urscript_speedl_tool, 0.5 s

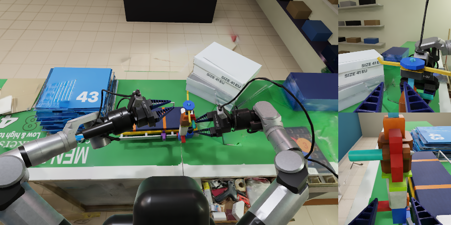R 141 723 456, -98 22 -5, -5 0 100, 47. L 28 580 461, 92 -10 38, 38 1 -93, 29. Camera 922, 3 81 59, 100 -4 0

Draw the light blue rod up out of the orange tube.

speedl(in_tool([0.002, 0.007, 0.010, -0.01, 0.00, 0.00]), a=5) # right
rq_move(139) # right
speedl(in_tool([-0.065, 0.045, 0.040, -0.62, -0.08, -0.01]), a=5) # left
rq_move(186) # left
